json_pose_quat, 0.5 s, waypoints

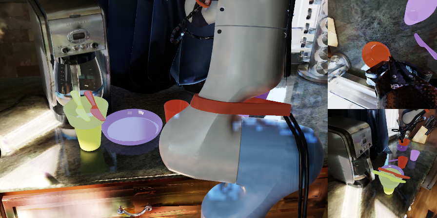R 626 -184 123, 3 -25 -97, -15 96 -25, 2. Camera -485 170 639, 86 -9 -50, -10 -100 0
{"arm": {"position": [0.626, -0.184, 0.123], "rotation": [0.003, -0.074, 0.989, -0.128], "gripper": 0.002}}

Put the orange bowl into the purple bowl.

{"arm": {"position": [0.638, -0.189, 0.114], "rotation": [0.014, -0.084, 0.987, -0.138], "gripper": 0.000}}
